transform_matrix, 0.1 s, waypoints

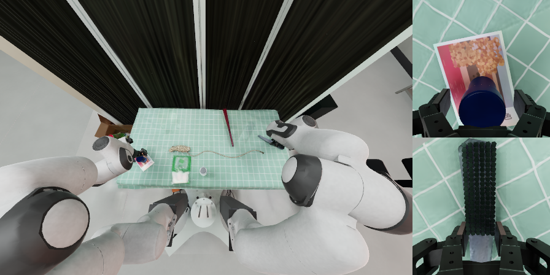R 525 -486 28, 1 0 -100, -90 43 -1, 29. L 340 447 52, 0 1 -100, 54 -84 -1, 70. Camera 216 -4 860, 35 1 -94, 6 -100 1
right matrix: -0.431 -0.902 0.009 0.525 -0.902 0.431 0.003 -0.486 -0.006 -0.007 -1.000 0.028; gripper: 0.029
left matrix: 0.842 0.540 0.000 0.340 0.540 -0.842 0.010 0.447 0.005 -0.008 -1.000 0.052; gripper: 0.070

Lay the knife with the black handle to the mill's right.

right matrix: -0.419 -0.908 -0.001 0.525 -0.908 0.419 0.001 -0.485 -0.001 0.002 -1.000 0.058; gripper: 0.000
left matrix: 0.836 0.549 -0.007 0.336 0.549 -0.836 0.009 0.446 -0.001 -0.011 -1.000 0.109
